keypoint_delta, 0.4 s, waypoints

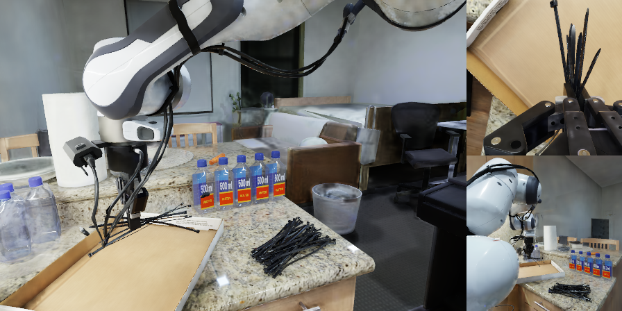R -209 270 537, -1 100 -2, -59 1 81, 8. Camera 422, -1 24 97, 100 2 0

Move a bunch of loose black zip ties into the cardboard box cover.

R431532489498501510508500499
